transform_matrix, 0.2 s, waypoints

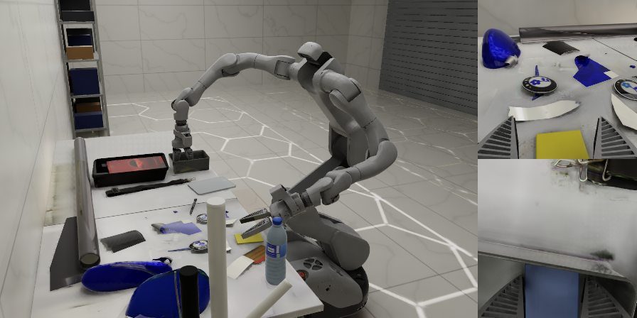R 541 -378 18, 0 0 -100, 99 17 0, 74. L 487 396 54, 85 -27 -44, -30 -95 1, 98. Camera 976 1689 831, -32 -88 -34, -94 34 0
right matrix: -0.165 0.986 0.002 0.541 0.986 0.165 0.003 -0.378 0.003 0.002 -1.000 0.018; gripper: 0.074
left matrix: 0.426 -0.299 0.854 0.487 -0.121 -0.954 -0.273 0.396 0.897 0.013 -0.442 0.054; gripper: 0.098

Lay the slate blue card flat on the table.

right matrix: -0.165 0.986 0.001 0.541 0.986 0.165 0.003 -0.378 0.002 0.002 -1.000 0.018; gripper: 0.057
left matrix: 0.388 -0.372 0.844 0.525 -0.151 -0.928 -0.340 0.397 0.909 0.004 -0.416 0.057; gripper: 0.100
